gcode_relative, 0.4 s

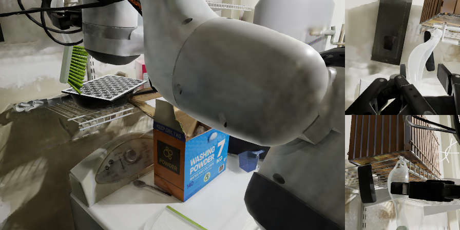R 685 216 621, 97 18 16, 15 -97 20, 50. Camera 6 513 585, 64 -68 -34, -73 -69 0

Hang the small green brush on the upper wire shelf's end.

G91 G1 X-52.3 Y-9.8 Z-8.3 A0.0 B0.0 C0.0 S50.2
